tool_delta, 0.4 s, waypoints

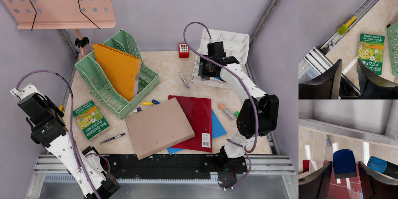R 262 767 590, 4 77 63, 99 4 -11, 54. L -423 650 313, -57 58 59, 72 0 70, 30. Camera 937, -4 87 50, 100 4 0

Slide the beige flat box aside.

R532494429512511489501 L500500500500500500499
